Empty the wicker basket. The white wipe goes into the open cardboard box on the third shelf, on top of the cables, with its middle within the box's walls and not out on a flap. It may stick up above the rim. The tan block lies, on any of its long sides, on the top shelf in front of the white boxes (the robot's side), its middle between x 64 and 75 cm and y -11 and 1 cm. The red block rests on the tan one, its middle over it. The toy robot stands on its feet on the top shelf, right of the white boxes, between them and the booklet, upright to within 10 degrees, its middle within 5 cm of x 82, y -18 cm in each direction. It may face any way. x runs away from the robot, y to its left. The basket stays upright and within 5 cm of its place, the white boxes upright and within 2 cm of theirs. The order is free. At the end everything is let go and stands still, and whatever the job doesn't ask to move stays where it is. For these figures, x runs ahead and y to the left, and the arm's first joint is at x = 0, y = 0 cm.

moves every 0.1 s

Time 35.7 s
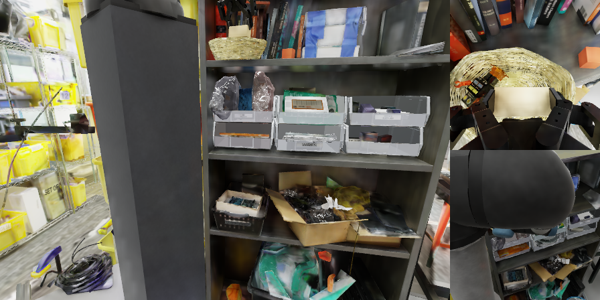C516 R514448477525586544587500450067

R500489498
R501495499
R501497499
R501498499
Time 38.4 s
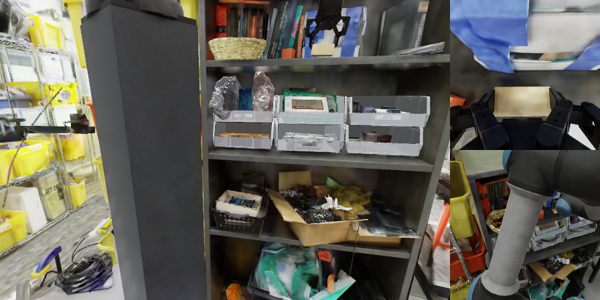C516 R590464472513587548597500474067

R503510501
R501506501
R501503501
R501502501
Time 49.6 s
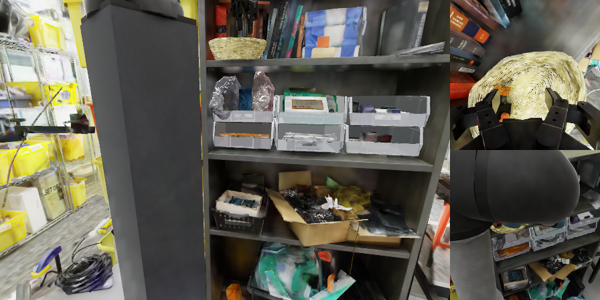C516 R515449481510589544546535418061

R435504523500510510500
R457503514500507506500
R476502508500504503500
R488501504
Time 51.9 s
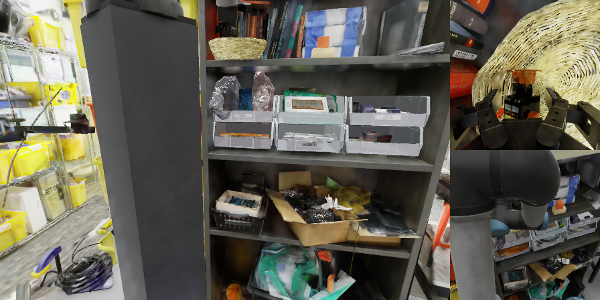C516 R503466493505590542537538415061

hold
hold
hold
hold
R500499500500500500460
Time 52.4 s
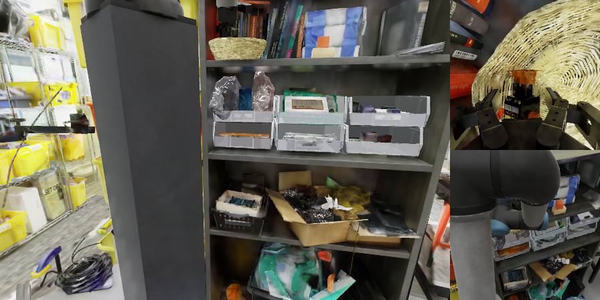C516 R503466493505590543537538415061

R500499500500500500460
R500499500500500500460
hold
R500499500500500500460
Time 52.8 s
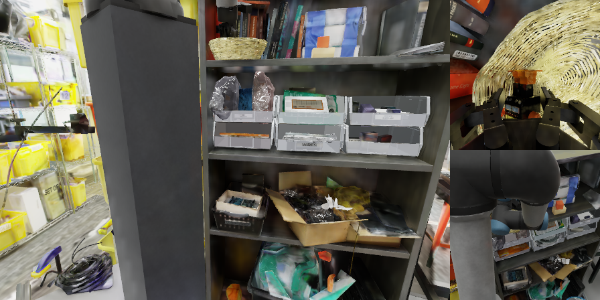C516 R503466493505590543537538415047

R500499500500500500460
R500483499502500500460
R500468497503500499490
R499447494508500499490
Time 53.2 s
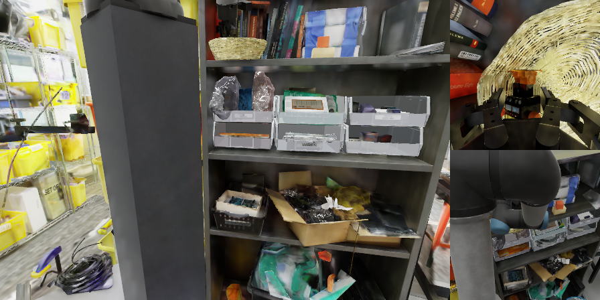C516 R503463493505590544537539416047

R499432490511500499490
R499444490510500499490
R500460492507500499490
R500477494504500500490
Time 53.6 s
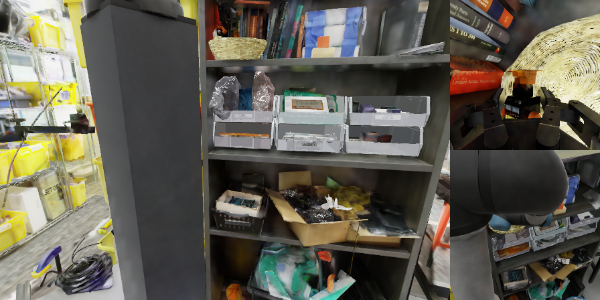C516 R503449492506586551538545419047

R501489496
R501496497
R501499497
R501500498
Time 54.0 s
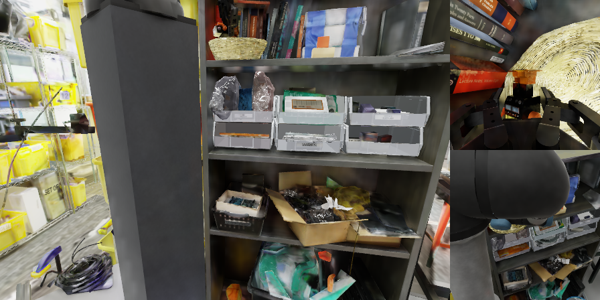C516 R503447491505585552537546420047

hold
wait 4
R508499489504504502490
R516497479509508504490
R532493460516516508490
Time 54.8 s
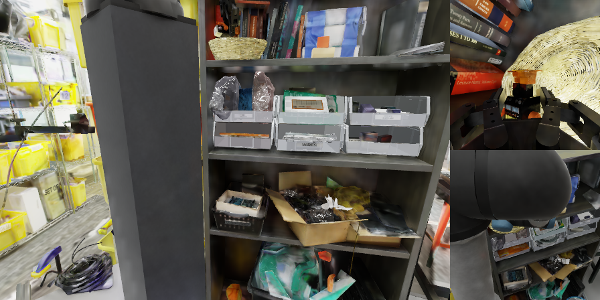C516 R504447489505585553536548420047

R545489445522522511490
R562489439526530517490
R574489438528535521490
R585492444528539527490
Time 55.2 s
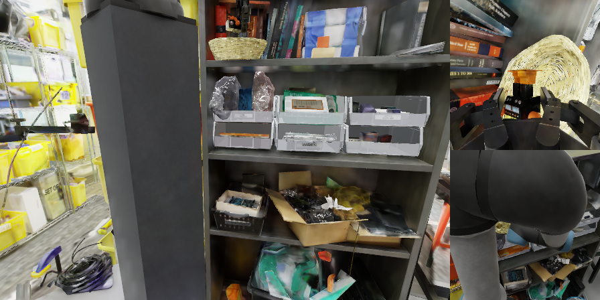C516 R518445475510573568509567427047

R592494450527542531490
R597496455526543535490
R601498458526544537490
R603501461525542537490
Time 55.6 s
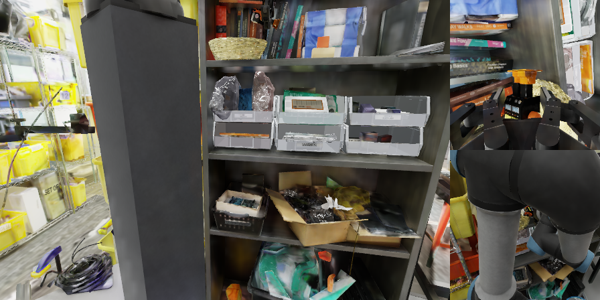C516 R541444463518560578466578448047

R605503464525540537490
R606508470525535535490
R607512474525531533490
R608515478525528531490
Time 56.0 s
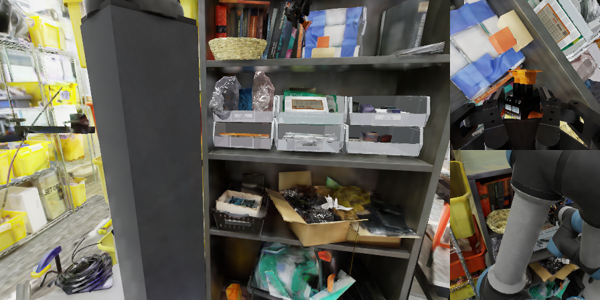C516 R566445456527549583432571480047

R608518481525525529490
R609519482524524529490
R608520483524523528490
R608520484524523528490
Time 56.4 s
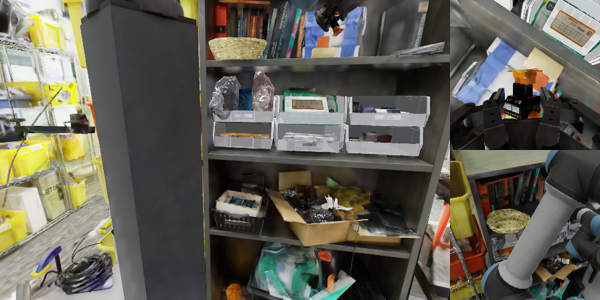C516 R592449451534539585416553510047

R608521484525523528490
R606522495526523528490
R604522506527522529490
R593524528527520527490
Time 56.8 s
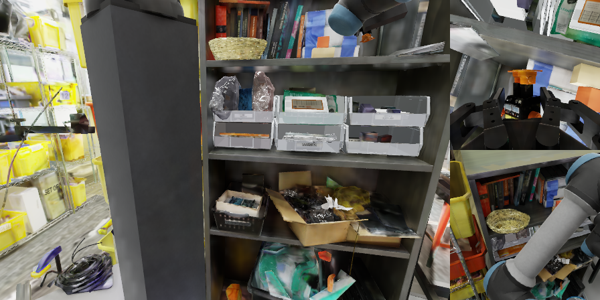C516 R615454448542531585411531533047

R582525546526518526490
R562527550521513519490
R545528548516509514490
R528525536510505508490
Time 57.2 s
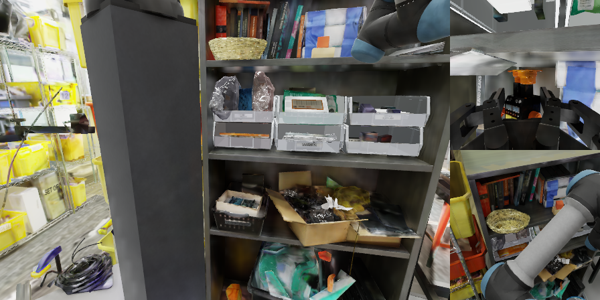C516 R635460458549522584413504550047

R517522526506502505490
R509515517503501502490
R504510510
R502506506
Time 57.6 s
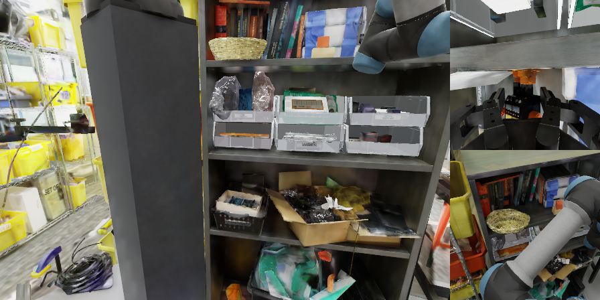C516 R638464462550520584414500551047

R500503504
R500502503
R500501503
R499501503
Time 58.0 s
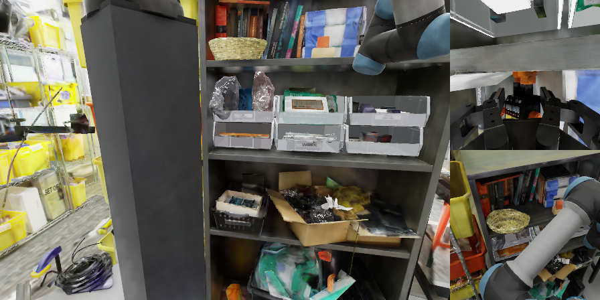C516 R639465463550520584414500551047

R499501502
hold
hold
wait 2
R500502500500500501538
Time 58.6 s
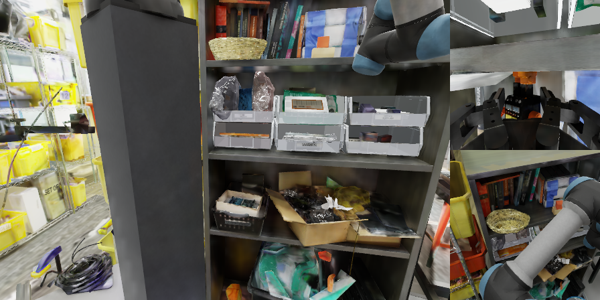C516 R639465463550520584414500551047

R500503500500500501538
R500503500500500501538
R500504500500500501538
R500504500500500500530
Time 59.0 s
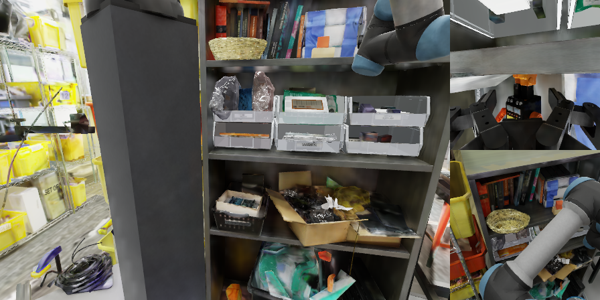C516 R638465463550520584414499551077

R500503500500500500515
R495501490
R490500481
R481497466499500500500
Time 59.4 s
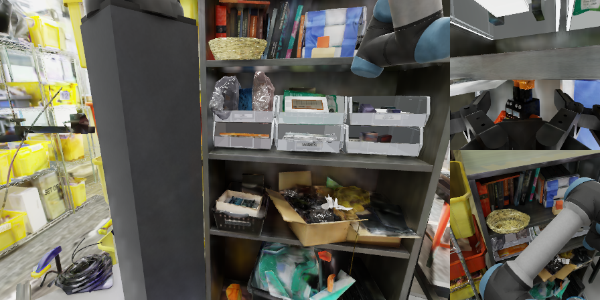C516 R637467462550520584414499551085

R475494452498500501500
R472481446492500504500
R470469444486500507500
R471459446482500509500
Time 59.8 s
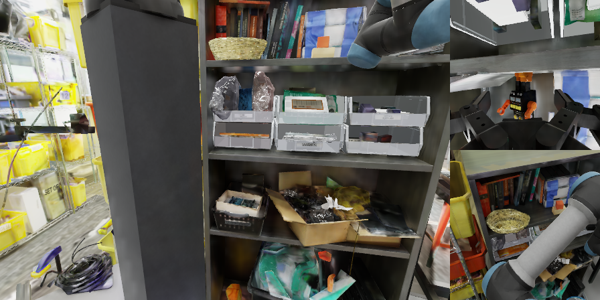C516 R631464451549527583414499551085

R472454449479500511500
R478463461483500509500
R484474473488500506500
R490484484493500503500
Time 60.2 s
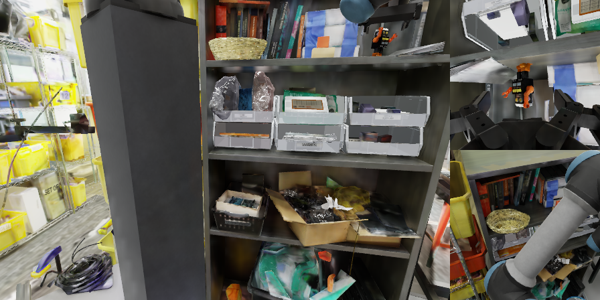C516 R625456441546542578414499551085

R495490491497500501500
R498493494
R500495496
R501496497
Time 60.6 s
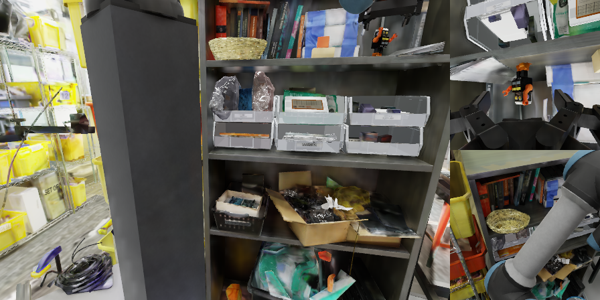C516 R624454440545544577414500551085

R501497498
hold
hold
hold
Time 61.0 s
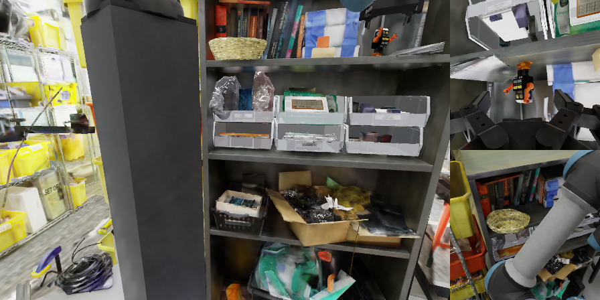C516 R624453439546544577414500551085

hold
hold
hold
hold
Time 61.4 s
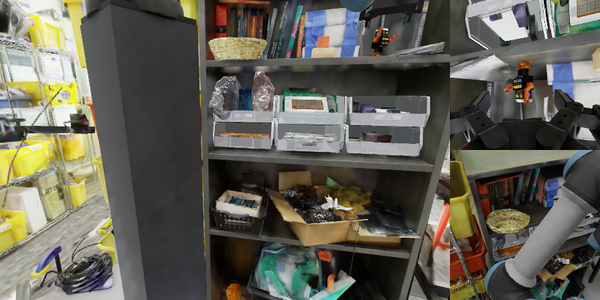C516 R624453439546544577414500551085

hold
hold
hold
hold
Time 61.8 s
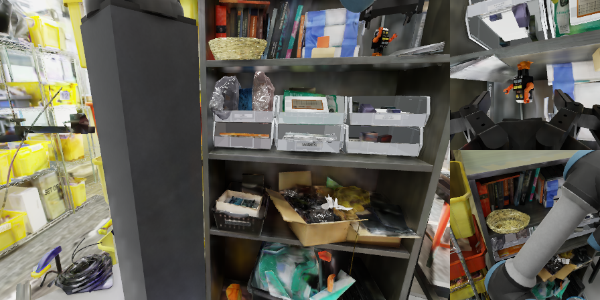C516 R624453439546544577414500551085

hold
hold
hold
hold
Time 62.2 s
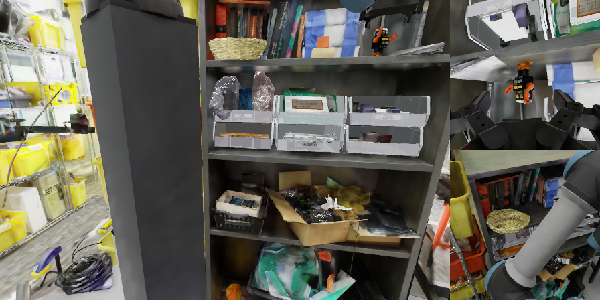C516 R624453439546544577414500551085

done
